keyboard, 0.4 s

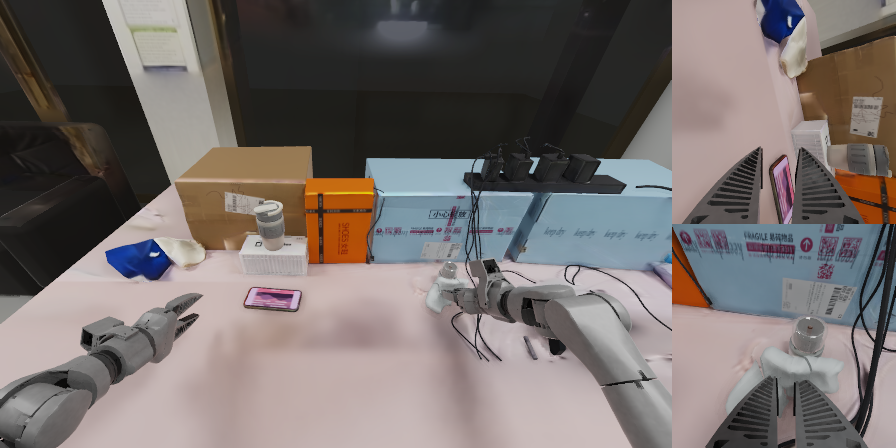R 345 628 542, -14 70 70, 98 -1 20, 21. L -347 565 433, 9 49 86, 23 -86 46, 46. Base. Camera 664, 1 58 82, 100 -1 0

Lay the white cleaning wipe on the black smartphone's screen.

R> a3 r3 s2 x21
